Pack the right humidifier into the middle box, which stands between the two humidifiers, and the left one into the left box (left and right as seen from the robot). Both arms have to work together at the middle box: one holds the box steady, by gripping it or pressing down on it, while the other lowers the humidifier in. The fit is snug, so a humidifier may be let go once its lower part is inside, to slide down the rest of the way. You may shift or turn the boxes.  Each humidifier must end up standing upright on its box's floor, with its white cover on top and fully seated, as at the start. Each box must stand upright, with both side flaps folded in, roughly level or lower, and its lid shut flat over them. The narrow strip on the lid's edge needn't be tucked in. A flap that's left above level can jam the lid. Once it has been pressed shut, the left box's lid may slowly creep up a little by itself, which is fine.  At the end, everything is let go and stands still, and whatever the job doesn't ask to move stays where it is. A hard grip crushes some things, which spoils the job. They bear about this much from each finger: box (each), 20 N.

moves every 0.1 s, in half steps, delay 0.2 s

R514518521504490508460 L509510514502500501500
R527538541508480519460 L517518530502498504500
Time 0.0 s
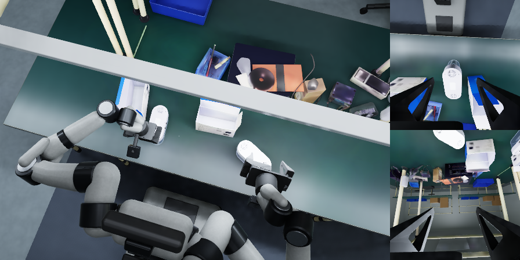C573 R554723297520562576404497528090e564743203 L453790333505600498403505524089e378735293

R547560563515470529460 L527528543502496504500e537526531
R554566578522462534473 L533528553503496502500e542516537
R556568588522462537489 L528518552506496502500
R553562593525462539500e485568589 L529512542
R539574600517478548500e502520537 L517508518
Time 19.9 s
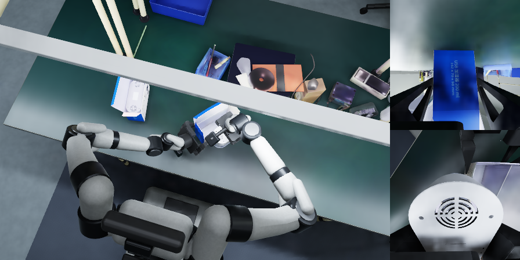C573 R535795337500600500443500582068e573723257 L510815345567557547443499582088e410730313

L500500497500500500495
L498500499500500500495
L500498500500500500495
L500498500500500500495
L501498498500500500495
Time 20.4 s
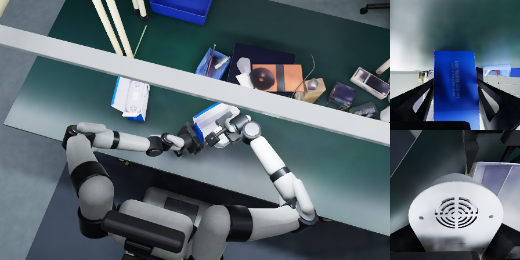C573 R535795337500600500443500582068e573723257 L510815345567557547443499582080e410730313

L500500500500500500495
L502500501500500500508
hold
hold
hold
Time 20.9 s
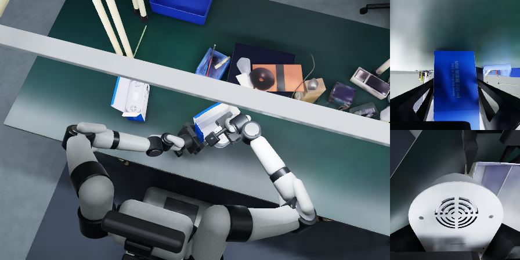C573 R535795337500600500443500582068e573724257 L510815344567557547443499582080e410730313

R481500518503504502490
R461498535508508506490
R448498551510506507490
R450502553510504507490
R452506544508502506490
R449506534508500506490
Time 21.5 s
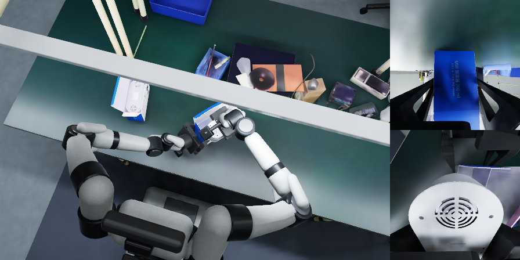C573 R528794346498600505446494584068e570727262 L510815344567557547443499582080e410730313

R473520525508500506490
R499534517506502505490
R512536504499502502490e495504504
R507528500494502498490e493500510
R493512502495498496490
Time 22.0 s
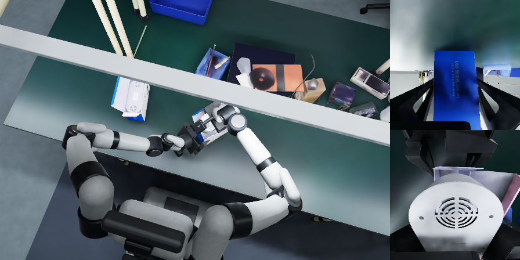C573 R524798352495599510447489584068e567732266 L510815344567557547443499582080e410730313

R490506500495498496490
R494508498492500497490
R497508498491500496490
R497508498491500496490
R496506499492498494490e490482520
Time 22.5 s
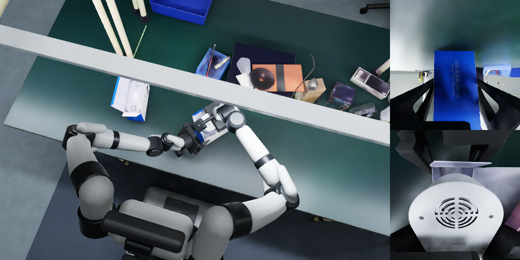C573 R523800353498600505447495585068e565731269 L510815344567557547443499582080e410730313

R494508498492498494490e490478520
R496504499492500497490
R496502502494500498490
R497506498492500497490
R495508496497500500490e496482509
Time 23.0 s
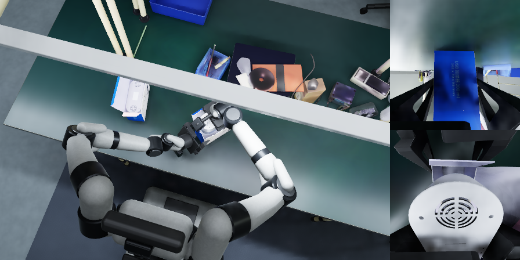C573 R523801353503600499446503584068e562729273 L510815344567557547443499582080e410730313

R495506496503500502490e502478501
R500504497506500505490
R505506496506502505490
R502506494
R496506495
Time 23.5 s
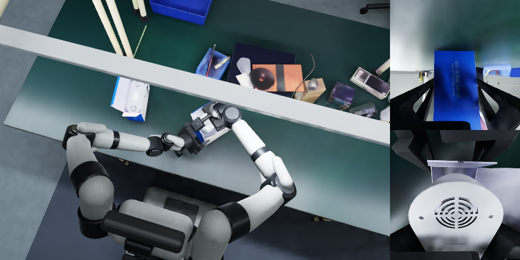C573 R524801353502600500446501584068e562727274 L510815344567557547443499582080e410730313

R496506495
R496506495
R496504495
R498504496
hold
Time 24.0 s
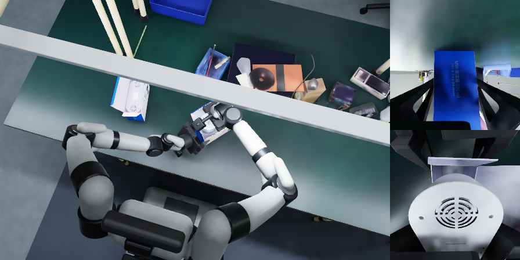C573 R523801353501600501446500584068e562727273 L510815344567557547443499582080e410730313

hold
hold
hold
R500500500500500500514
R500500500500500500510
R500500500500500500509
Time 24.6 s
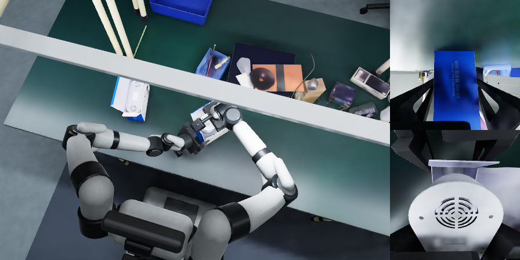C573 R523802353501600501446500584068e563727273 L510815344567557547443499582080e410730313

hold
hold
hold
hold
hold
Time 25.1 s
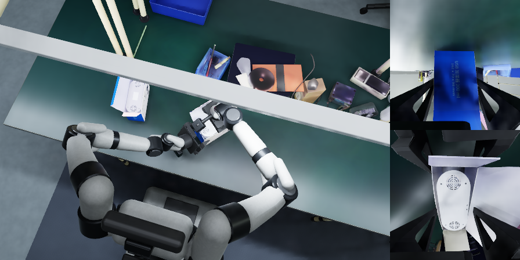C573 R523802353501600501446500584076e563727273 L510815344567558547443499582080e410730313

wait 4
R506500502500500500460
R509498504500500500460
R512498507500500500460
R514496508500500500460
R516496509500502500474
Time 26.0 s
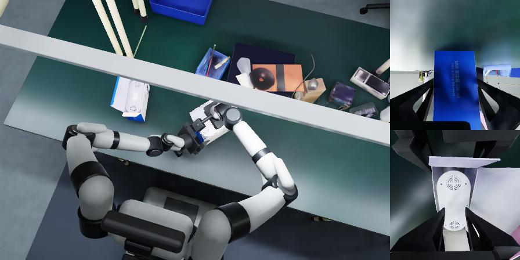C573 R524802353501600500446500584026e563727273 L510815344567558547443499582080e410730313

R514496508500500500492
R517496508
R514496508e499486504
R514496508e498486506
R516496509
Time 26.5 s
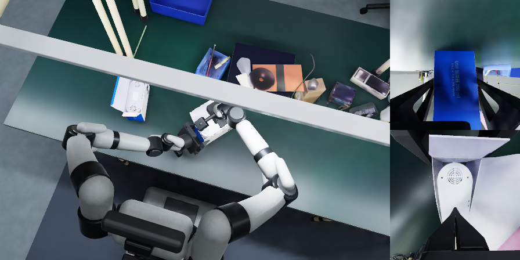C573 R527802354501600500446500584000e563726273 L510815344567558547443499582080e410730313

R512500507
R511500508
R509496512
R510496513
R512498511
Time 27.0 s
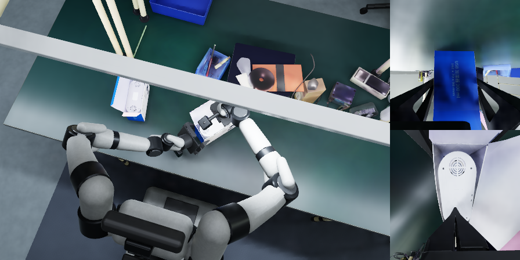C573 R530802355501600500446501584000e562725274 L510815344567558547443499582080e410730313

R512498511
R510498510
R510500510
R510504510
R506508509
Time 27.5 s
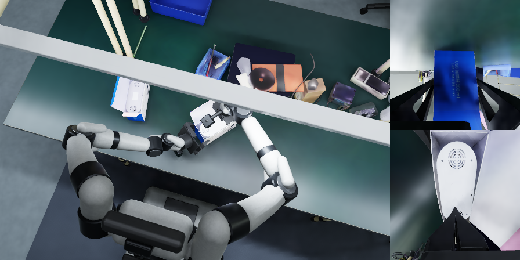C573 R533802357501600500446501584000e562725275 L510815344567558547443499582080e410730313

R502506507
R502510504
R503512502
R503510502
R502510504
